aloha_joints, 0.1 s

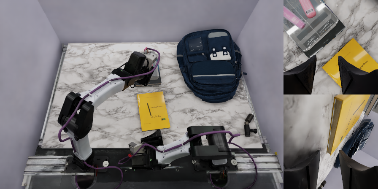R joints 92 110 51 -30 57 -11, 135 -41 25, 83 4 -56, 54 20 82, 38. L joints -36 103 81 -18 1 0, 400 19 146, 61 -45 -65, -60 -80 0, 41. Camera -160 42 958, 49 0 -87, -1 -100 0
[-0.621, 1.795, 1.405, -0.312, 0.024, 0.006, 0.46, 1.610, 1.912, 0.896, -0.532, 0.997, -0.197, 0.43]

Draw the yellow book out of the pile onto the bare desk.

[-0.635, 1.743, 1.504, -0.474, 0.007, -0.006, 0.56, 1.627, 1.805, 0.976, -0.697, 1.022, -0.084, 0.62]
